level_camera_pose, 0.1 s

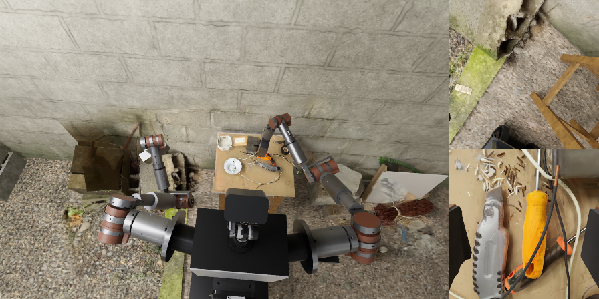R 228 1302 739, -8 100 2, 26 0 97, 55. L -346 1271 686, 3 96 29, 81 -19 56, 72. Camera 1411, 1 87 50, 100 -1 0
R557825435492600502526500597055 L413818421503596529581481556072

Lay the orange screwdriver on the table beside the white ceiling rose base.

R556831431496600501527500596046 L414818421503596529581481556072
